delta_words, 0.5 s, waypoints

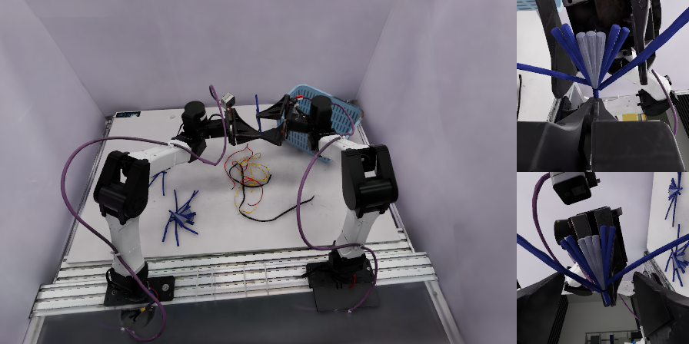R 0 599 594, -96 4 28, 2 100 -8, 77. L -13 606 562, 99 1 16, 3 -98 -18, 3. Camera 864, -1 82 57, 100 1 0

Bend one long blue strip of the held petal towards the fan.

R left 1 down 4 away 8 tipnear 14 cw 1 tipright 4 close 8 L right 0 close 3
